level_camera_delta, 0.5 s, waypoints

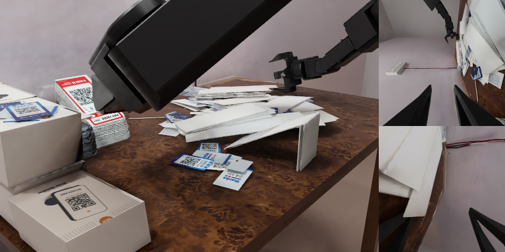R 317 292 1410, -63 29 72, -20 -96 21, 98. L -65 173 853, 55 0 84, 0 100 0, 38. Camera 358, 0 33 94, 100 1 0

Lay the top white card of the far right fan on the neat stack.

R500496504500501501502 L500500500500500500501
